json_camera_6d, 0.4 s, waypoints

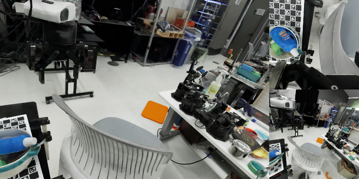R -212 -27 461, -23 84 48, 72 -19 67, 87. Camera 653, 23 -84 -49
{"arm": {"position": [-0.212, -0.027, 0.461], "rotation": [-0.654, -0.503, 0.565, 0.720, -0.186, 0.669], "gripper": 0.087}}

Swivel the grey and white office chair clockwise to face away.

{"arm": {"position": [-0.214, -0.026, 0.459], "rotation": [-0.650, -0.505, 0.568, 0.725, -0.186, 0.663], "gripper": 0.088}}
